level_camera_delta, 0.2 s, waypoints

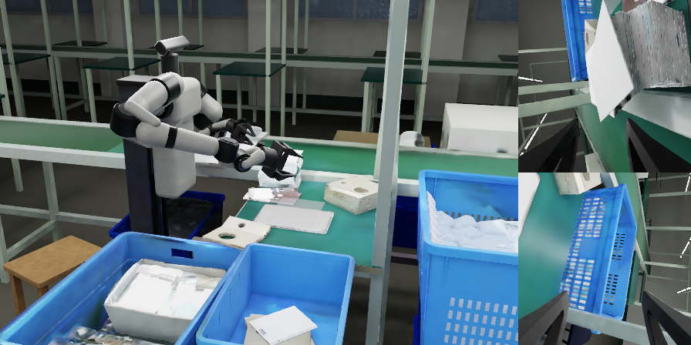R 112 550 1572, 82 38 43, 37 -92 9, 59. L -30 650 2185, 72 31 -61, -24 95 20, 39. Camera 812, 0 34 94, 100 0 0

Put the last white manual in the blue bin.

R499500500500500500501 L497524495486498483502
